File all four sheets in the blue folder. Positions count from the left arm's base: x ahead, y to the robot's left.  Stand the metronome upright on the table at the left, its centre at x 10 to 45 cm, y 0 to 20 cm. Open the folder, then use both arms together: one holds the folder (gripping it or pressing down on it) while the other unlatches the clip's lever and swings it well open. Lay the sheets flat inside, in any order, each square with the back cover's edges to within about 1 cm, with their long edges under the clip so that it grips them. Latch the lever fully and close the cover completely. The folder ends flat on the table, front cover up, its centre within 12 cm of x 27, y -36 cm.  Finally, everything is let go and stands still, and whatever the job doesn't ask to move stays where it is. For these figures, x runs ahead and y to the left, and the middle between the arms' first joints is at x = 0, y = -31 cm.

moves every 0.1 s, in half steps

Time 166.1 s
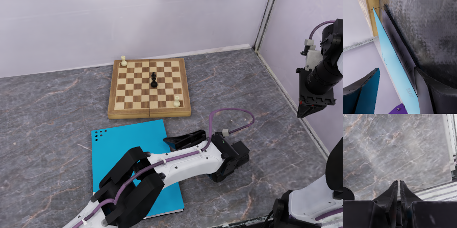C551 R587635364510593535598497481005 L501674362450540577515591462050

L555452511498528491500
L556412513495526485500
L550380514490524483500
L534380512487518487500
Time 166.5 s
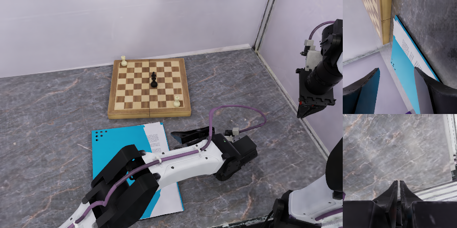C551 R587635364510593535598497481005 L507665364460542581514591460050

L526394512484516488500
L515432506485512492500
L506470499486510499500
L503490497487508501500
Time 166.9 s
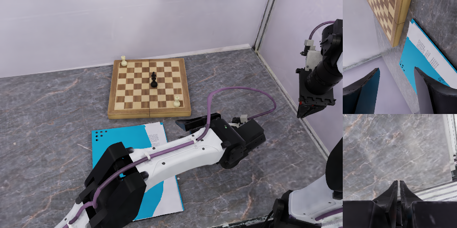C551 R587635364510593535598497481005 L510655365465545582516589458050

L502492499490506500500
L502492499490504498500
L502492499492504498500
L504490499495504497500
